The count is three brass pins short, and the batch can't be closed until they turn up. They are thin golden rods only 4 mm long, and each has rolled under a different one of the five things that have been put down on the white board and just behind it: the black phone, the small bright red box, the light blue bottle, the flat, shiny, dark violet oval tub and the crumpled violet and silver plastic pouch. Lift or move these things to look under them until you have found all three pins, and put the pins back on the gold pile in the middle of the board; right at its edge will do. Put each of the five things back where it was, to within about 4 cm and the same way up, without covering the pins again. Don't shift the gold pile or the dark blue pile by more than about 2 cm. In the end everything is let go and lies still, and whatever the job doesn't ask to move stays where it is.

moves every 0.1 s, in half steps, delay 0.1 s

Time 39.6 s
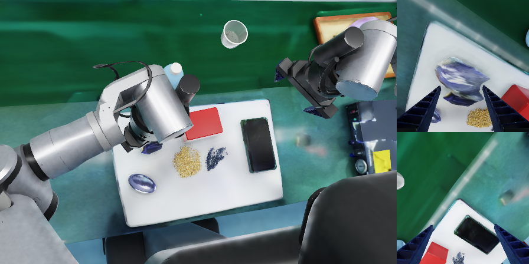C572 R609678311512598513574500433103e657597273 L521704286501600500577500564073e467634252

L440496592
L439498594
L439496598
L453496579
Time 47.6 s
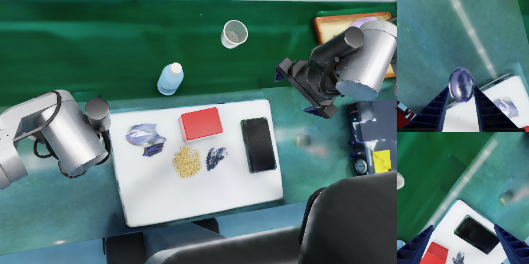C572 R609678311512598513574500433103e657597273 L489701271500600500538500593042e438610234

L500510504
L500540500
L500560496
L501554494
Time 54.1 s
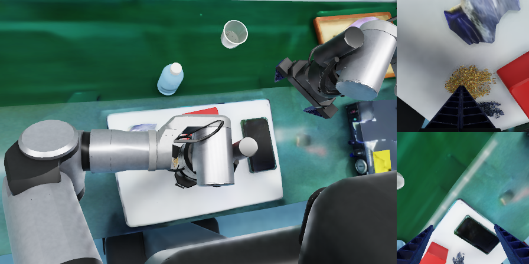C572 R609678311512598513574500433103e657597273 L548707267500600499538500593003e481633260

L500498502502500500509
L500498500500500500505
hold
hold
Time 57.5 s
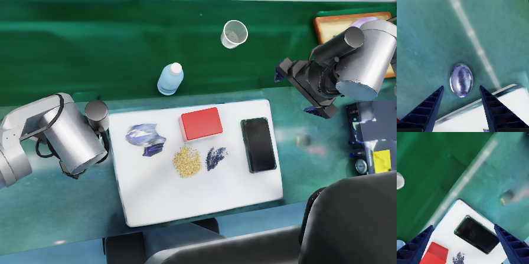C572 R609678311512598513574500433103e657597273 L488710273500600500536500593063e439613236

L500520500
L498510500500498500460
L498504498500498500460
L498502500500500500460
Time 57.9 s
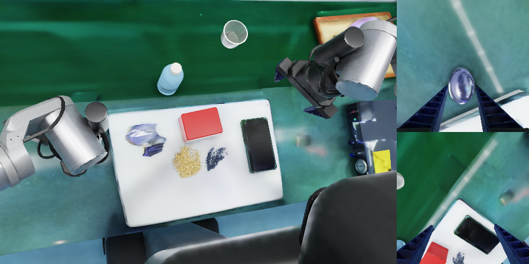C572 R609678311512598513574500433103e657597273 L488714273500600500535500594046e440615236

L498500502500500500460
L498500500500500500460
L498500500500500500460
L500476500
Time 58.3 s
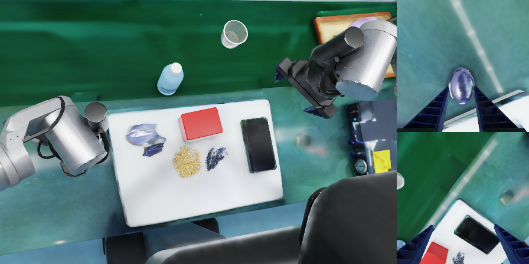C572 R609678311512598513574500433103e657597273 L488714273500600500536500593042e440615236

L502454498
L531454491
L559464478
L585480461
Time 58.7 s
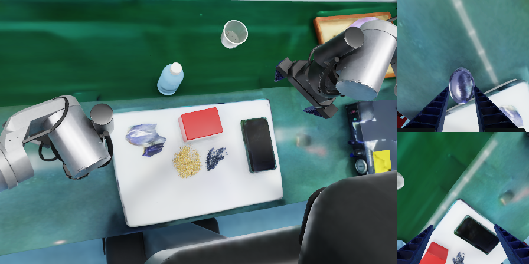C572 R609678311512598513574500433103e657597273 L492707270500600499534501594042e440613236

L596492454502504500490
L600498449500506500490
L600496451500506500490e558570522
L583498459e555562516
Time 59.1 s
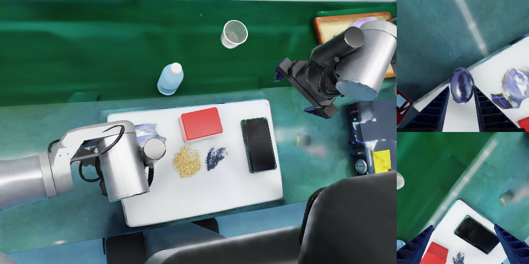C572 R609678311512598513574500433103e657597273 L511705261499600500536500593042e447622242

L568502463
L532514481
L511524493
L498516500500502500523
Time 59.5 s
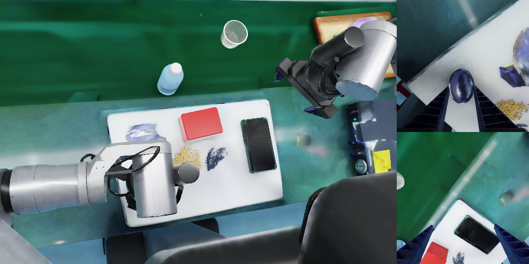C572 R609678311512598513574500433103e657597273 L522707255500600500537500593042e456631244

L500504498500502500523
L498500500500500500519
Le497492508
Le499492508
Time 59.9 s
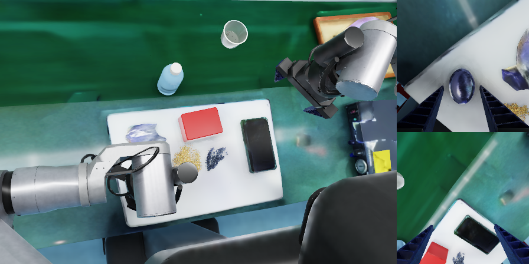C572 R609678311512598513574500433103e657597273 L522709255500600500538500593063e456632244

hold
hold
hold
L502478502
L502458504
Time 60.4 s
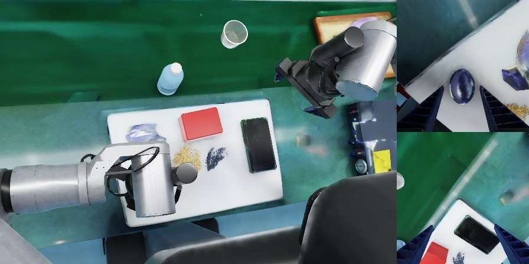C572 R609678311512598513574500433103e657597273 L522708255500600500538500593063e456631245

L518446534500494496520
L532444558501486492520
L545438581503480490511
L548434590501480490500e530462558
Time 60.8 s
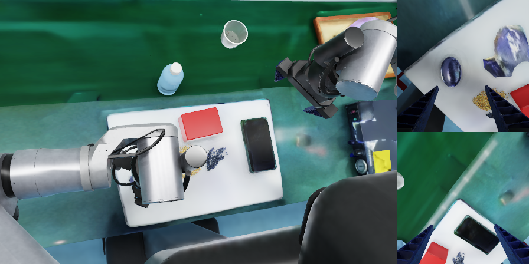C572 R609678311512598513574500433103e657597273 L526697262503600499532500595082e458627250

L547434600501480490500e530456558
L543436605501478490500
L534444610501476488500
L526452615501474488500
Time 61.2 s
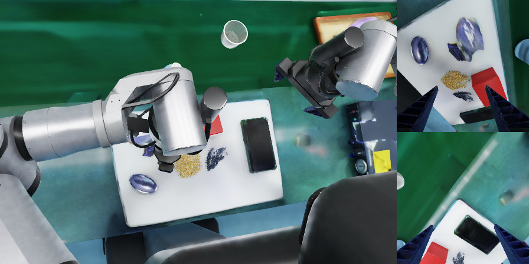C572 R609678311512598513574500433103e657597273 L535684281511599499517499599083e464620260

L515464618499474488500
L507472621500474486500
L495482620500472486500
L489488618497474488500
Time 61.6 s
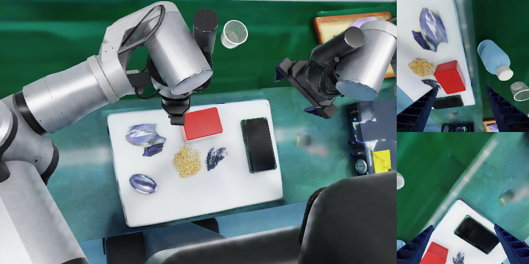C572 R609678311512598513574500433103e657597273 L538677306520598502499498600083e470616266

L490494589497480492500
L493494566499484494500
L498496532500492496500
L501496512
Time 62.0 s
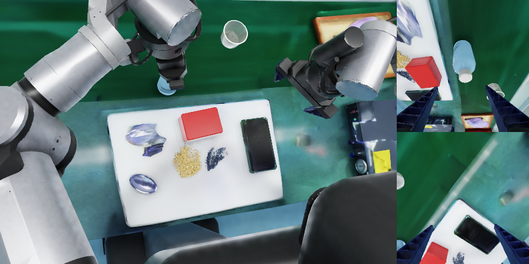C572 R609678311512598513574500433103e657597273 L536676322525597503487500599083e475614269

L504498502
L504498502
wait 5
L504518500
L506536499
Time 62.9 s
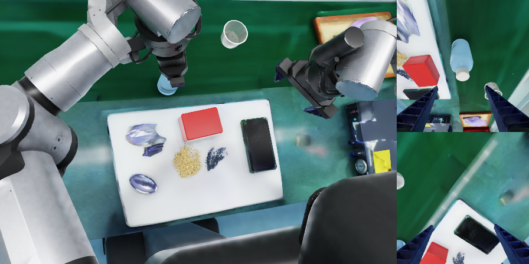C572 R609678311512598513574500433103e657597273 L536676323526597504486500599083e475614269

L503554492
L499558494
L499560494
L498560496
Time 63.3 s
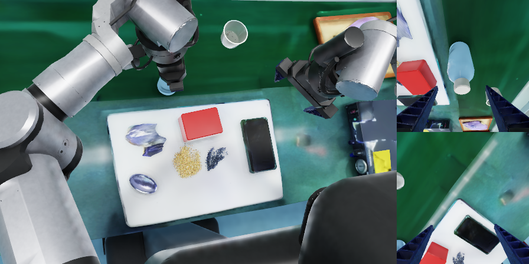C572 R609678311512598513574500433103e657597273 L537686323526597505486499599083e477618268

L496552496
L496542496
L498524496498500500460
L499512494498500500460
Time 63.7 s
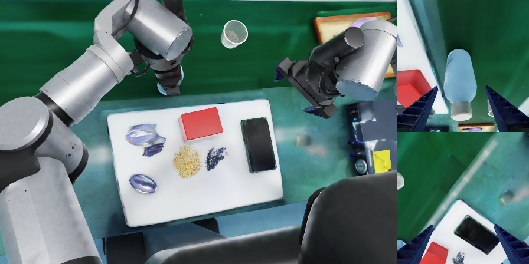C572 R609678311512598513574500433103e657597273 L537695323526597504486499599076e478621267

L498506496500500500460
L498504496500500500460
L496504496498500502460
L496504496498500502460
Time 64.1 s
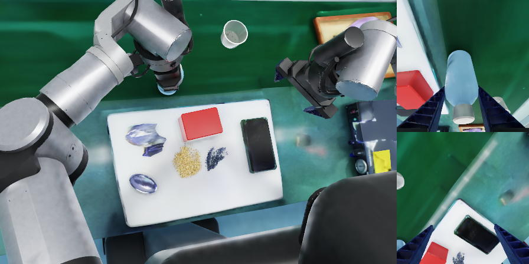C572 R609678311512598513574500433103e657597273 L537695323526596504486499599054e478622267

L496504496
L496504496
L496504496
L496504498
L496484498
L494466497
L470466515
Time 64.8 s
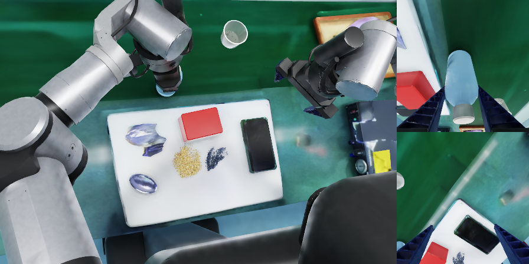C572 R609678311512598513574500433103e657597273 L536694322525597503486501599054e478621267

L447476526
L416488533
L406492536
L418496531
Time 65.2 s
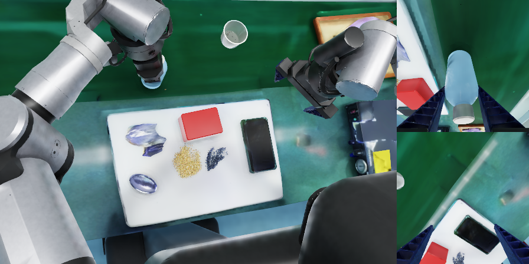C572 R609678311512598513574500433103e657597273 L523691326525597503487500599054e473618267

L441496524
L474492513
L493490509
L505492507
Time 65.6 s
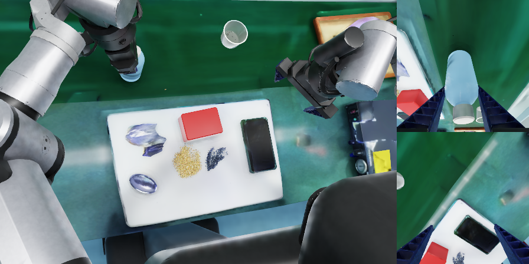C572 R609678311512598513574500433103e657597273 L512691329525597503486501599054e470616266

L505492507
L505492507
L505492507
L504494504
L502496502
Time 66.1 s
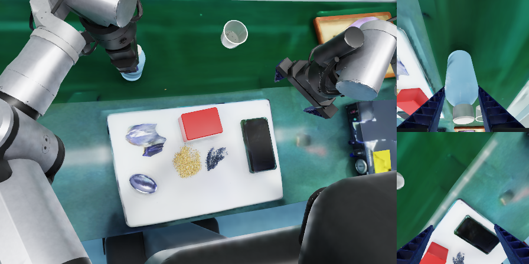C572 R609678311512598513574500433103e657597273 L513690329525597503486500599054e470616266

L502498502
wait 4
L500484500
L500468500
L487486505
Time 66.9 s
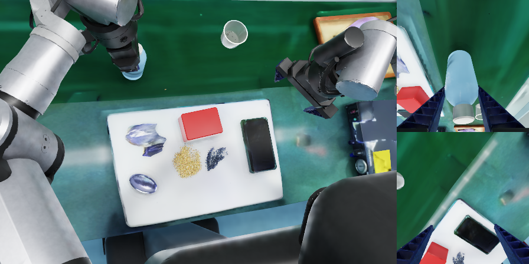C572 R609678311512598513574500433103e657597273 L513688330525597503486500599054e470616266

L479512508
L473534505
L477544504
L484542498
